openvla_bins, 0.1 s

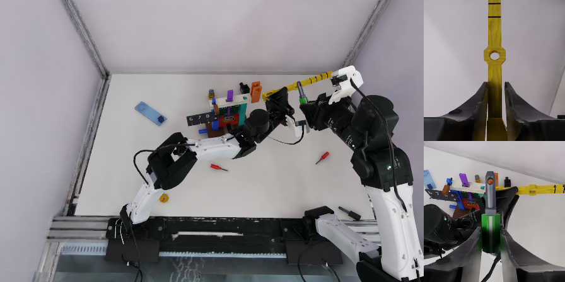R 252 -97 695, -38 -68 63, 92 -33 20, 20. L 247 -159 882, 73 -66 18, 30 54 79, 16. Camera 990, -1 -49 -87

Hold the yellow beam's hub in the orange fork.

128 128 128 128 128 128 0 120 124 129 132 127 127 0
